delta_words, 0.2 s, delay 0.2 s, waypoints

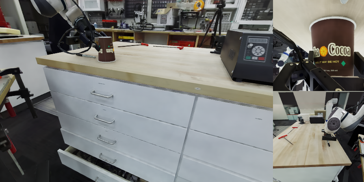R -150 105 657, 70 58 -42, 53 -2 85, 72. Camera 164, 1 45 89, 100 -2 0

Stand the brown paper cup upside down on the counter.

R left 1 tipaway 0 open 1
